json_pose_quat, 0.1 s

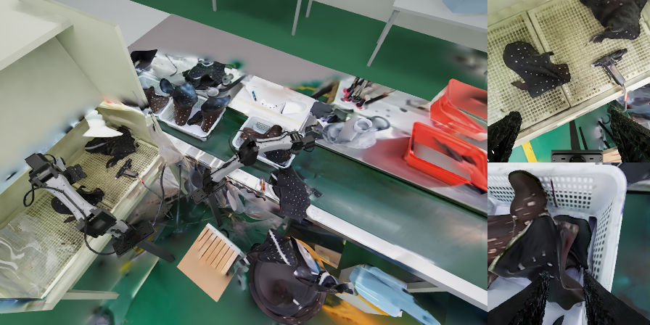R -104 -752 160, 46 -35 -82, -79 -57 -20, 36. L 273 276 371, 46 1 -89, 1 -100 0, 94. Camera -562 -57 1315, 40 -31 -86, -61 -80 0
{"right": {"position": [-0.104, -0.752, 0.160], "rotation": [0.047, 0.835, -0.459, 0.300], "gripper": 0.036}, "left": {"position": [0.273, 0.276, 0.371], "rotation": [0.003, -0.971, -0.005, -0.239], "gripper": 0.094}}

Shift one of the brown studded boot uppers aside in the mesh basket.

{"right": {"position": [-0.104, -0.750, 0.159], "rotation": [0.035, 0.832, -0.455, 0.314]}}
